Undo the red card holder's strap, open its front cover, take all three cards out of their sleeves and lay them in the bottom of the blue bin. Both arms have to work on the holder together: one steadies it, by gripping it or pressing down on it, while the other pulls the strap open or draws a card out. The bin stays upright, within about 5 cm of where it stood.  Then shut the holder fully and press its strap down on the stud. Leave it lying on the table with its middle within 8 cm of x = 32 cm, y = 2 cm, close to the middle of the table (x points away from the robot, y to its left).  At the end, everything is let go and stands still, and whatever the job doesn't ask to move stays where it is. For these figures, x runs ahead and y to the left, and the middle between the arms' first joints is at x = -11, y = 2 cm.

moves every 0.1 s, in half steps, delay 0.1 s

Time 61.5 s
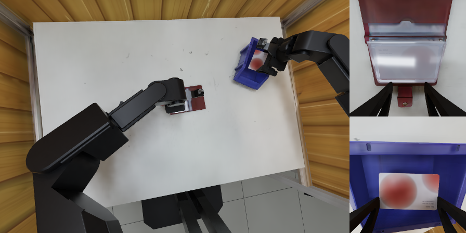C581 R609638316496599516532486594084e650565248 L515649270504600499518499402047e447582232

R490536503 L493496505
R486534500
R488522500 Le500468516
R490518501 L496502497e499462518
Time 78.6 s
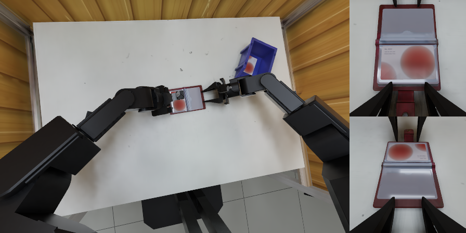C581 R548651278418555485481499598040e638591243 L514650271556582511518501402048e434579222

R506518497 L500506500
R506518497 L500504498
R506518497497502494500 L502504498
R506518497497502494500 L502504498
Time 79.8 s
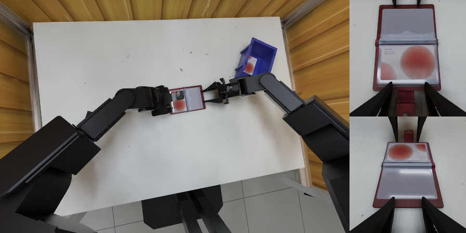C581 R548651278418555485481499598040e638591243 L514650271556582511517501402048e434579222

R506516497 L520490503
R506516497 L524486503
R506516497 L528484504
R506516497 L534480505
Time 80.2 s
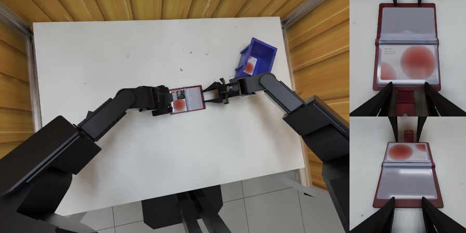C581 R548651278418555485481499598040e638591243 L514650271555583510518500402048e434579222

R506516497 L537476507
R506516497 L533478507
R506516497 L533478507503502494500
R506516497 L533478507503504494500
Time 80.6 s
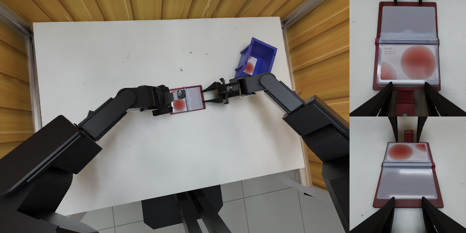C581 R548651278418555485481499598040e638591243 L514650271553584510519500402048e434579222

R506516497 L533478507503504494500
R506516497 L533480507503504492500
R506516497 L533480507503504492500
R506516497 L533480507503504494500
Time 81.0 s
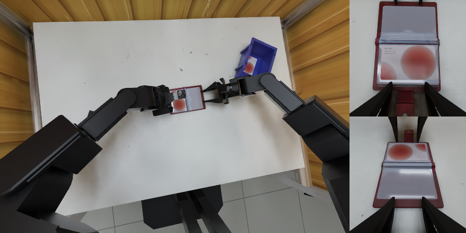C581 R548651278418555485481499598040e638591243 L514650271553584510519499402048e434579222

R506516497 L533478507503504494500
R506516497 L527480506503504494500
R506516497 L525480506503504494500
R506516497 L525480506503504494500
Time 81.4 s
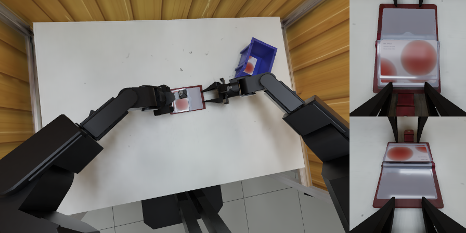C581 R548651278418555485481499598040e638591243 L515650271553584510519500402048e435579223

R506516497 L526482504503502494500
R506516497 L526482504503502494500
R506516497 L525478506503504494500
R506516497 L527474506503504494500
R506516497 L527472506503504494500
R506516497 L528472502503504494500
R506516497 L528472502503504494500
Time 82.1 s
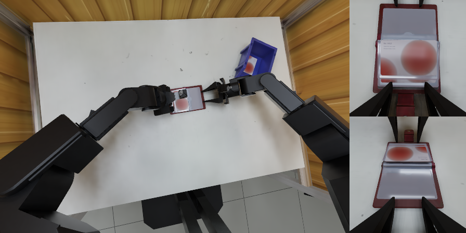C581 R548651278418555485481499598040e638591243 L515650271553584510519499402048e435579223

R506516497 L528472502503504492500
R506516497 L528472502503504492500
R506516497 L528472502503504492500
R506516497 L528472502503504492500
R506516497 L526474502503506492500
R506516497 L526474502503506494500
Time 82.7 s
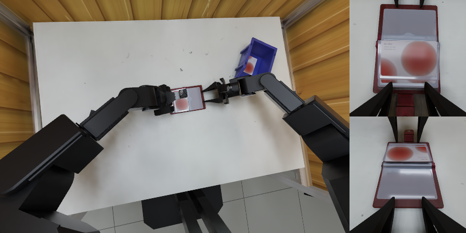C581 R548651278418555485481499598040e638591243 L517649271555583510519499402048e435579223

R506516497 L513480506
R506516497 L492488511
R506516497 L487496508
R506516497 L487500504
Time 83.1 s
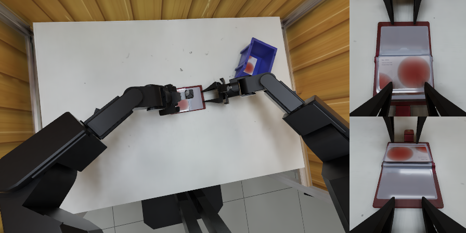C581 R548651278418555485481499598040e638591243 L521647271557582509516500401048e436579224

R506516497 L488502502
R506516497 L490502503
R506516497 L495500503
R506516497
